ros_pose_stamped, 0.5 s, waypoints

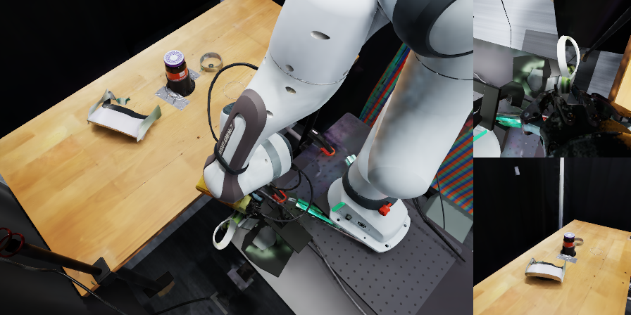R 174 257 25, -26 19 -95, 93 30 -20, 42. Camera -18 439 851, 35 -30 -89, -65 -76 0
pose: {position: {x: 0.1739, y: 0.2571, z: 0.0250}, orientation: {x: -0.593, y: -0.788, z: 0.002, w: 0.165}}
gripper: {position: 0.0418}

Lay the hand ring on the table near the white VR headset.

pose: {position: {x: 0.1729, y: 0.2629, z: 0.0074}, orientation: {x: -0.592, y: -0.790, z: -0.005, w: 0.159}}
gripper: {position: 0.0421}
